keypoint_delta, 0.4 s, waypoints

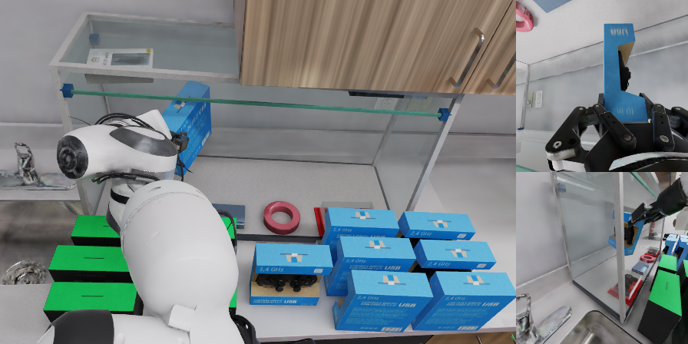R -145 622 725, 30 51 81, -93 -4 37, 56. Camera 923, 7 71 70, 100 -10 0

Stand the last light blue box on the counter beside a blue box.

R555474454531503446624507443
